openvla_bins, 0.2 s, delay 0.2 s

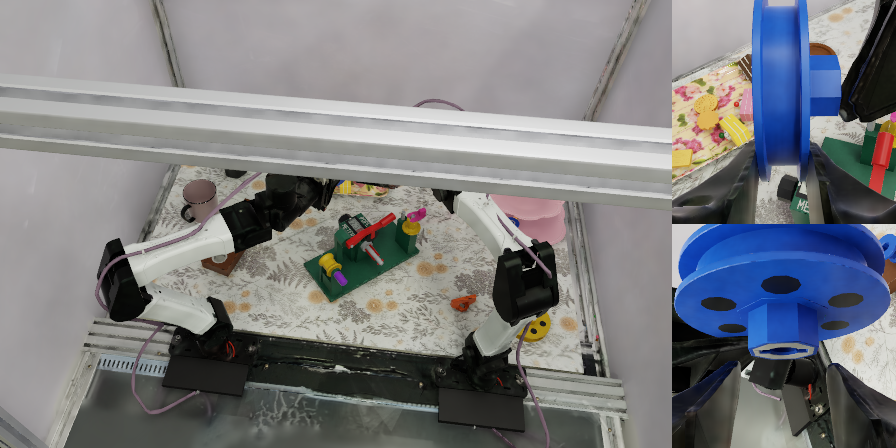R 48 -106 1253, -94 -16 30, 29 10 95, 45. L -9 -102 1246, 59 -60 54, 80 53 -28, 22. Camera 1262, 0 -62 -78

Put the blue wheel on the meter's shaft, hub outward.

126 129 129 128 128 127 134 128 128 128 128 128 128 1
